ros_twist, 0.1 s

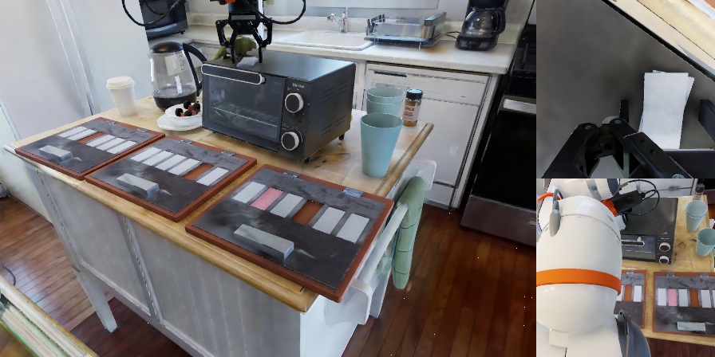R 736 -29 216, 0 -1 -100, -45 89 -1, 66. Camera 1 -567 410, 71 47 -52, 54 -84 -3

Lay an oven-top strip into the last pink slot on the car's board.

twist: {linear: {x: 0.001, y: 0.000, z: 0.005}, angular: {x: 0.00, y: 0.00, z: 0.00}}
gripper: {position: 0.066}
